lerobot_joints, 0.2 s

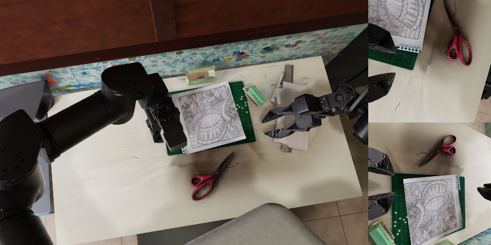R joints -27 -69 51 -97 -22 2 58, 366 -240 78, 0 64 -77, 100 0 -1, 31. L joints -83 28 -107 -82 0 -20 -72, 381 68 91, -27 -3 -96, -26 96 4, 36. Camera 200 48 1022, 23 -4 -97, -16 -99 0
{"right_j1.pos": -27.2, "right_j2.pos": -68.7, "right_j3.pos": 51.1, "right_j4.pos": -96.9, "right_j5.pos": -22.0, "right_j6.pos": 2.3, "right_j7.pos": 57.6, "right_grip.pos": 34, "left_j1.pos": -83.2, "left_j2.pos": 28.3, "left_j3.pos": -107.5, "left_j4.pos": -82.0, "left_j5.pos": 0.0, "left_j6.pos": -20.0, "left_j7.pos": -72.5, "left_grip.pos": 39}

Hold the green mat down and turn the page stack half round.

{"right_j1.pos": -26.5, "right_j2.pos": -74.5, "right_j3.pos": 49.4, "right_j4.pos": -98.4, "right_j5.pos": -25.5, "right_j6.pos": -0.2, "right_j7.pos": 59.2, "right_grip.pos": 33, "left_j1.pos": -85.8, "left_j2.pos": 44.5, "left_j3.pos": -106.6, "left_j4.pos": -98.8, "left_j5.pos": -2.0, "left_j6.pos": -14.5, "left_j7.pos": -67.7, "left_grip.pos": 39}
